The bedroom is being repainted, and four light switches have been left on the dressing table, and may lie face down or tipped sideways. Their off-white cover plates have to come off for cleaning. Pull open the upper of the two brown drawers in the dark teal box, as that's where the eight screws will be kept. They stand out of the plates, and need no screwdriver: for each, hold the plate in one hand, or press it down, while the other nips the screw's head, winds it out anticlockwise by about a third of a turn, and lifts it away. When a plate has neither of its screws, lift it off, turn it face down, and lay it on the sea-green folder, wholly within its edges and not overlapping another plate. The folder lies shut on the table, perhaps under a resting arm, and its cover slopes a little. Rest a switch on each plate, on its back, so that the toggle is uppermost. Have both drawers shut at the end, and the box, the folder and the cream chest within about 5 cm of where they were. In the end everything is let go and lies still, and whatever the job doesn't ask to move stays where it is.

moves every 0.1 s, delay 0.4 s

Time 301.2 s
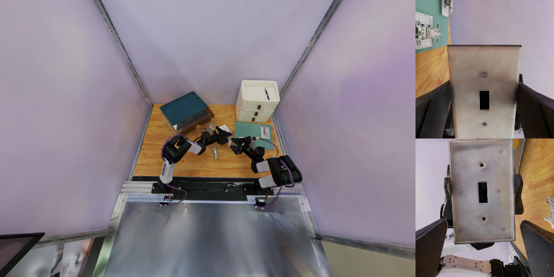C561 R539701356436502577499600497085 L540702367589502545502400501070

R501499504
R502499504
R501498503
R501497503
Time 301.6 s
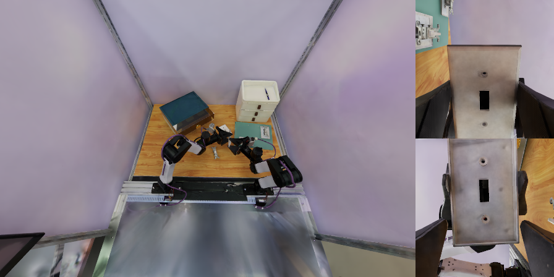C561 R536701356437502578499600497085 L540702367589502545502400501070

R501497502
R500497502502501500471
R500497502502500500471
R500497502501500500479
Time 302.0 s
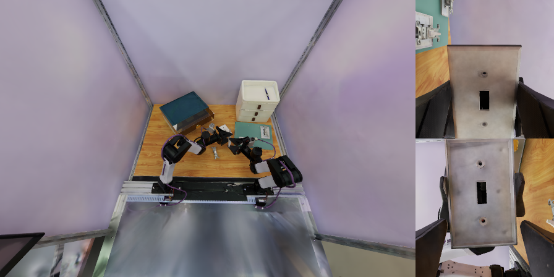C561 R537702356438503579499600496085 L540702367589502545502400501070

R500496502502500501487
R500496501502500501487
R500496501502500501487
R500496501
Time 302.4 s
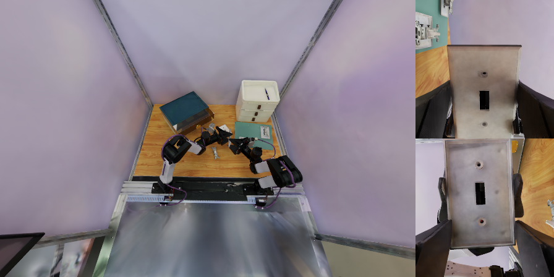C561 R537702356438503579499600496070 L541701367589502545502400501070

R500496501
R500496501
R500496501
R500496501
R500497501
R500497501
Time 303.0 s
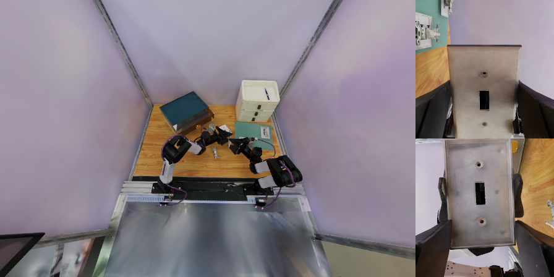C561 R537702356438503579499600496070 L540701367589502545502400500070

R500496501
R500497501
R500497501
R500497501
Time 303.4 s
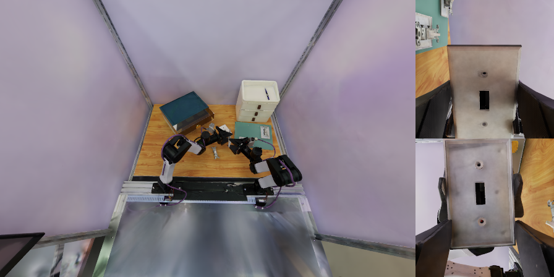C561 R537702356438502579499600496070 L540701367589502545502400500070

R500497501
R500497501
R500497500 L500500500500501500517
R500497501 L500500500500501500517
R500497501 L500500500500500500515
R501503499
R501504499 L493501500500505500500
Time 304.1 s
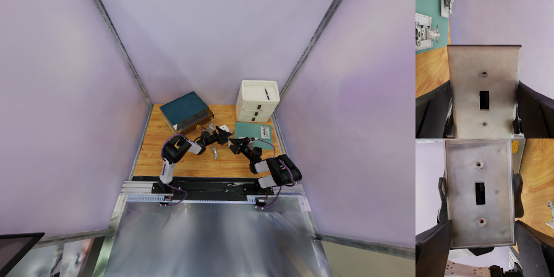C561 R537702356438502579499600496070 L540701367589502545502400500070

R501504499 L486501500500510500500
R500504499 L479501499500514500500
R500504499 L476501498500516500500
R506505503498500495490 L476502492500519500500
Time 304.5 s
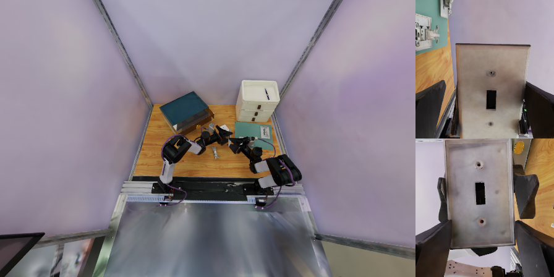C561 R537700357438500579498600499070 L540701367589502545502400500086

R513505507497501491490 L476502487500520500500
R522507513496501484490 L484495486499517504500
R526512516495500478490 L491488487500512508500
R529521517491498473490 L498478488500508513500
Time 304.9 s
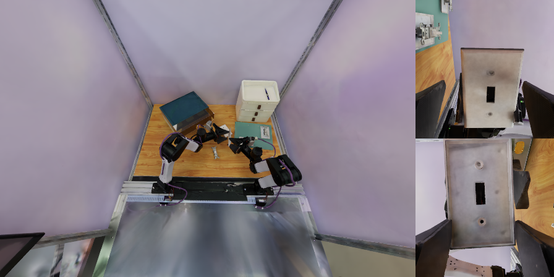C561 R537699357438499579498600499070 L533701370593501536502400500086

R530531516488497471490 L501466491503506515500
R531535514486496470490 L495467492503505517500
R531536511486496470490 L489478490501504520500
R530533510486496470490 L478496487498503524500
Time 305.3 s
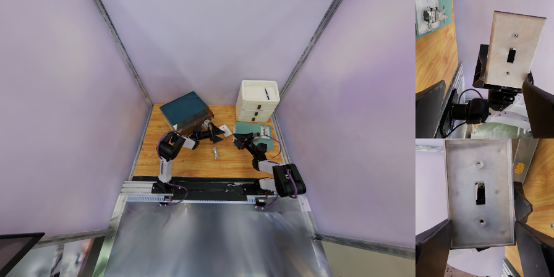C561 R547693365445502584512599505070 L528700368597507525507400503086

R531531510487496470490 L468505486497503526500
R532531511487496470490 L459509486497502528500
R534533512486497471490 L454511485498502529500
R536533511486498471490 L451512482498503530500
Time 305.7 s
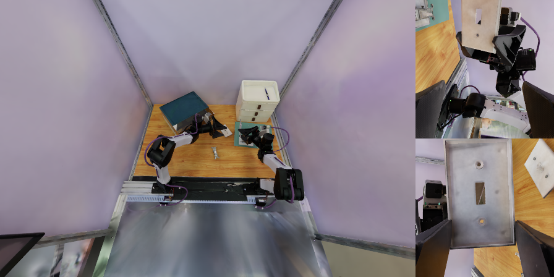C561 R559694373452520585538592500070 L527685367596518523519402496086

R538531512487499471490 L448515481499503531500
R527529505489499478490 L460517483498502525500
R528528506489499479490 L458517483498502526500
R530528507489500478490 L455517481498502527500
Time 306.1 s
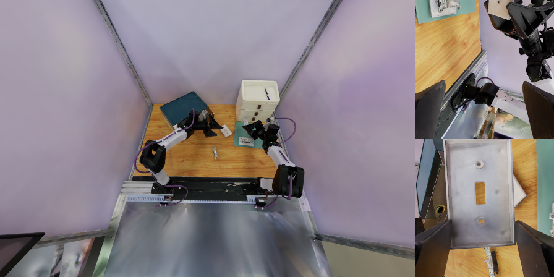C561 R569695380460536584562579496070 L516683366589539523541409496086

R525524506490500482490 L462512486499502522500
R529526509491500480490 L457509485500502523500
R530530508491500478490 L454508483500503525500
R525528507491500482490 L462507485500503521500
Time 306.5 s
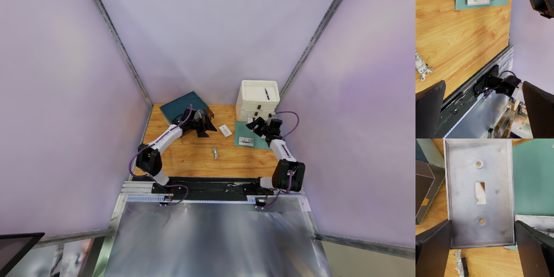C561 R578697385470547583577563492070 L505686363579558521560420496086

R526534507491501480490 L457506485500503523500
R526539506492501479490 L453507483500502525500
R521535505492500483490 L461506485500502521500
R517541504493500480490 L456507485500502523500
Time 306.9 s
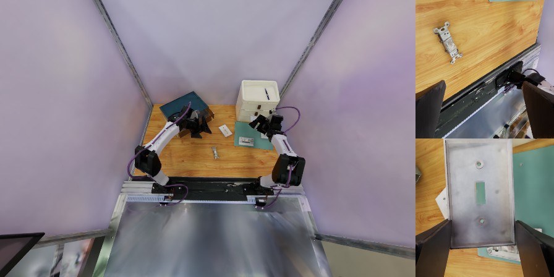C561 R585699389479552583586550490070 L496687361568570522572431495086

R514543504495501478490 L453508483500502525500
R509535504497500481490 L460507486499502521500
R504546499495500480490 L458513486500502523500
R503552496494500479490 L456518485500502525500
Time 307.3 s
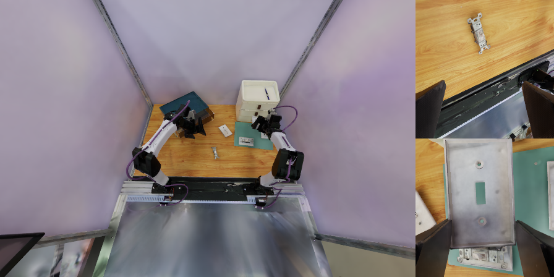C561 R592707391491560579594532486070 L485687359553582522585447493086

R502546495494500482490 L464516487500502521500
R501543495495500487490 L470526487498502522500
R503535495496500491490 L478532488497502521500
R503533495497500494490 L482537489497502521500
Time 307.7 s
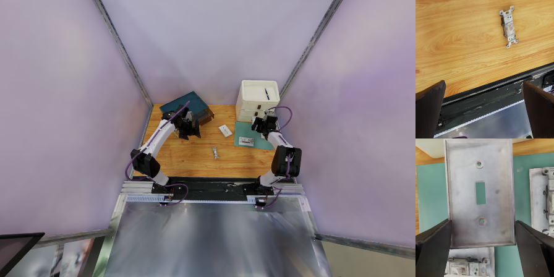C561 R595714393503560580598514485070 L475689357537590524593464492086

R500532494496499495490 L487531491497502517500
R497531493495499497490 L490527495499502515500
R496529493495499498490 L492524498499501514500
R495528492495498498490 L493525497498501513500
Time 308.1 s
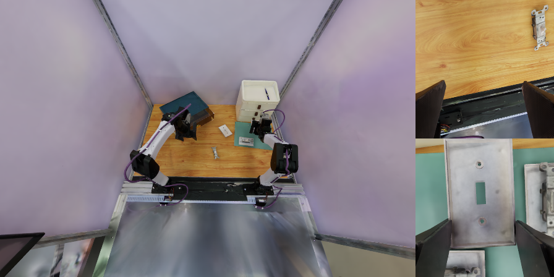C561 R596721394510560579599504484070 L469695355522595524598480491086

R495529491494498499490 L494525497497500512500
R495529490494498499490 L493525497497500512500
R495528490494498499490 L493524497497499511500
R495529489494498499490 L494520496497499509500
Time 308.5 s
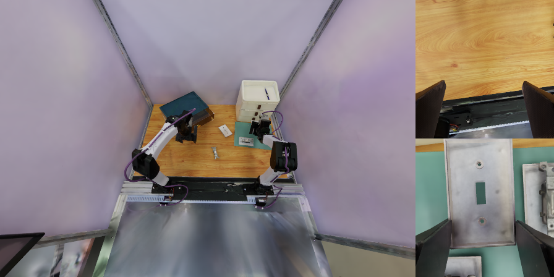C561 R596723395512559580599503484070 L468699354513596526599490489086

R495531489494498499490 L494517496497499507500
R495529489493498499490 L495514495496499506500
R495527489493498499490 L495514495496499506500
R495524489494498499490 L495514494496499505500
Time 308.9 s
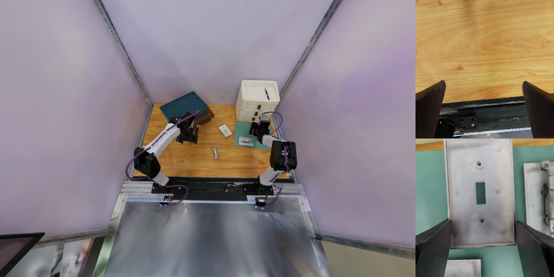C561 R596725395512559580599503484070 L467702355507596526599496488086

R495522490494498499490 L495514494496500505500
R495522489494498499490 L496512494496500505500
R495523489493498499490 L497508496497500503500
R495521489494499500490 L498503498
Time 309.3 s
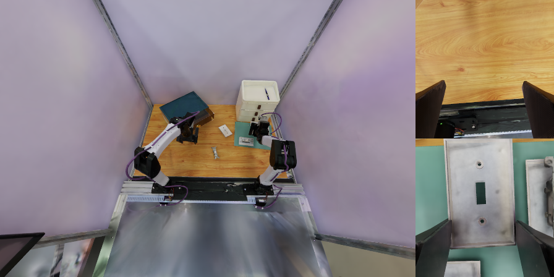C561 R596727395512559580599502484070 L467702355506596527599497489086

R497514493496499500490 L498500498
R499506496 L498499498
L498499498
L499499498
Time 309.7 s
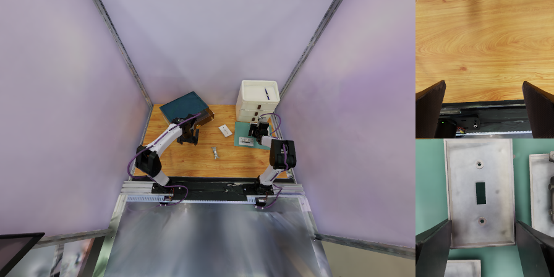C561 R595731393511562578599501485070 L466706354503597524599500489086

L499499498
hold
hold
hold
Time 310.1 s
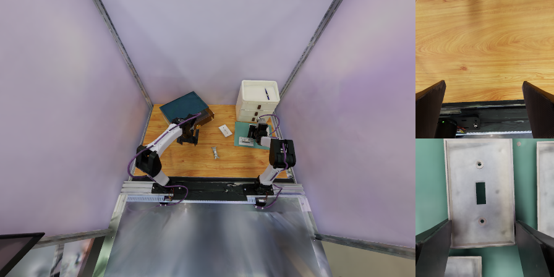C561 R595733392511563577599501485070 L466706354502597523599500489086

hold
hold
R500500500499500500516
R500500499499500500516
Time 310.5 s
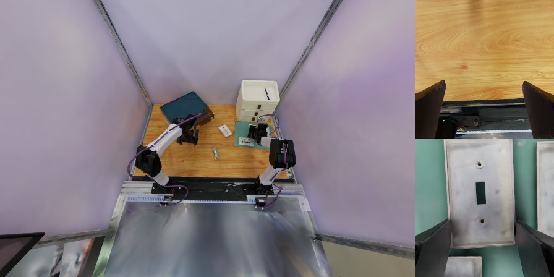C561 R595733392511563577599501485070 L466706353502597523599501489086

R500500499499500500515
R500500499
R500496499
R500491499
R500486499
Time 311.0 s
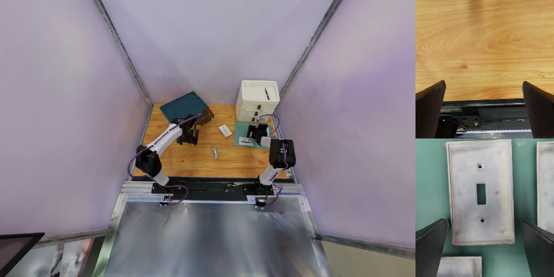C561 R595733392511562577599501485084 L466706353502597523599501489086

R500481499
R500476500
R500470503
R497461504503499500500
R494455503504498500500
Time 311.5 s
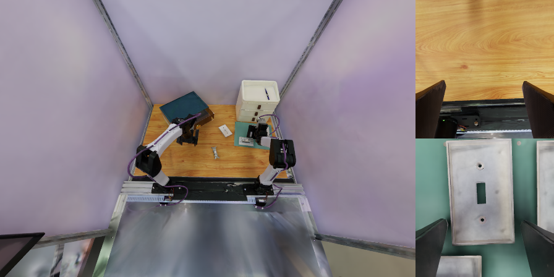C561 R595733391511563577599501486085 L466706353502597523599501489086

R480460496504496500500
R468467490503495500500
R464476487502495500500
R463485482501496500465
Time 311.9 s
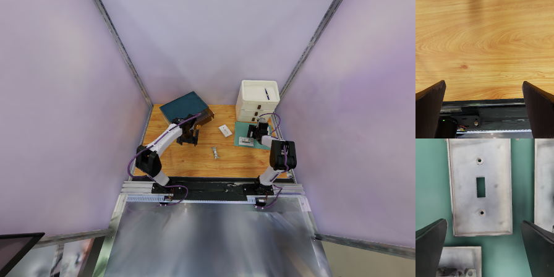C561 R594730390510566574599501485085 L466706353502597523599501489086

R466493476499498500465
R465496474499498501475
R463495475499498501500
R463493476500499501500
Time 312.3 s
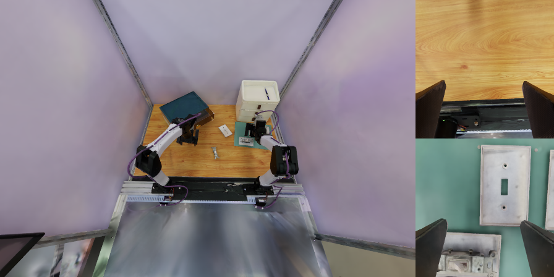C561 R584721388505564577600500494076 L466706353502597523599501489086

R465493477500499501500
R465494476500499501500
R466495475500500501500
R466495476500500501500
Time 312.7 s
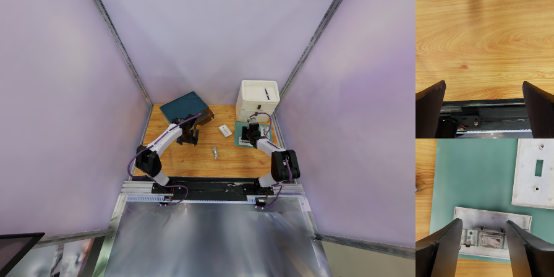C561 R573721382501565576600499499050 L466706353502597523599501489086

R466495476500500501500
R467495476500500501500
R468495476500500501500
R468495476500500500500
